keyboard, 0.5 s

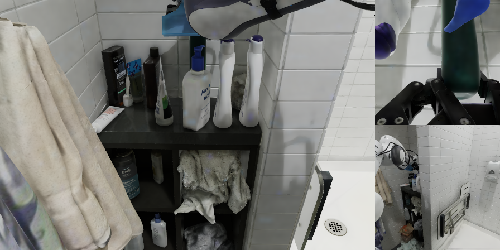R 27 179 750, 9 68 73, -99 1 12, 45. Camera 522, 0 53 85, 100 1 0

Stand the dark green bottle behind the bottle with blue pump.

> d18 f4 s2 x40
